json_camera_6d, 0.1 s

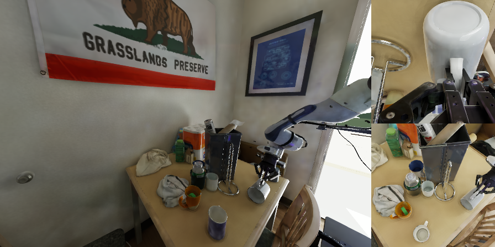R 447 343 691, -52 83 -20, 58 17 -80, 14. Camera 571, 2 -98 -21
{"arm": {"position": [0.447, 0.343, 0.691], "rotation": [0.633, 0.529, 0.566, 0.575, 0.168, -0.800], "gripper": 0.014}}

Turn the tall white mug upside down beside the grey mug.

{"arm": {"position": [0.447, 0.343, 0.691], "rotation": [0.634, 0.529, 0.565, 0.574, 0.168, -0.801], "gripper": 0.000}}
